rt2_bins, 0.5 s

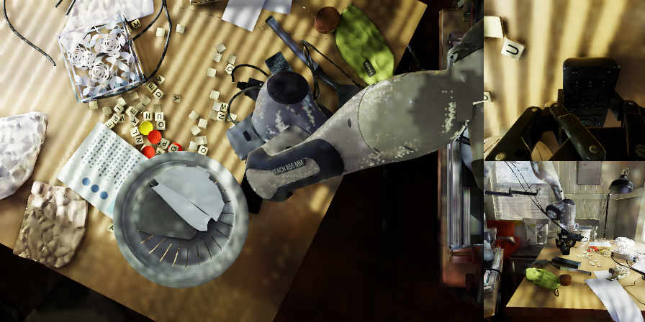R 493 39 20, 10 32 -94, -96 28 0, 55. Camera 533 94 1313, 0 -4 -100, -100 -1 0

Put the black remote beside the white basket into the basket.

0 92 114 185 128 127 128 211
